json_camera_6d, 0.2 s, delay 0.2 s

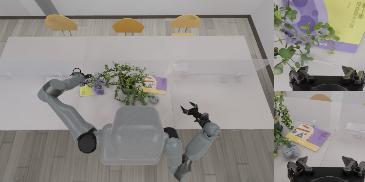R 417 114 1147, -32 -49 81, 92 -36 15, 89. L -507 -143 1356, -7 -14 99, -97 25 -3, 89. Camera 1338, 0 -33 -94
{"right": {"position": [0.417, 0.114, 1.147], "rotation": [-0.218, -0.797, -0.563, 0.922, -0.357, 0.148], "gripper": 0.089}, "left": {"position": [-0.507, -0.143, 1.356], "rotation": [0.243, 0.958, 0.155, -0.968, 0.250, -0.031], "gripper": 0.089}}

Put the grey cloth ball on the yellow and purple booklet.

{"right": {"position": [0.417, 0.114, 1.147], "rotation": [-0.218, -0.797, -0.563, 0.922, -0.357, 0.148], "gripper": 0.089}, "left": {"position": [-0.520, -0.152, 1.401], "rotation": [0.079, 0.973, 0.217, -0.996, 0.088, -0.033], "gripper": 0.089}}
